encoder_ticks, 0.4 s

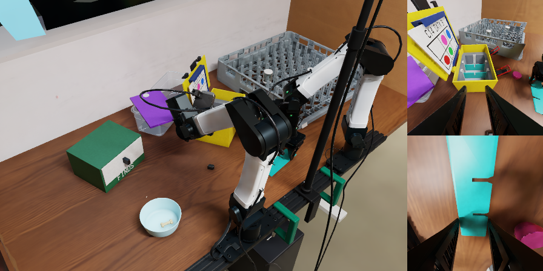R joints 46 91 43 -45 -3 -52, 153 -93 15, -8 -1 -100, 99 10 -8, 45. L joints -2 83 42 -1 52 34, 345 110 164, 45 -79 -42, -87 -49 -1, 30. Camera -356 698 881, 58 -48 -66, -63 -77 0
2568,3088,2537,1540,2018,1457,45,2027,2998,2528,2036,2637,2435,30

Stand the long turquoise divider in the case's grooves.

2567,3046,2593,1438,2018,1460,34,2027,2998,2528,2036,2637,2435,30
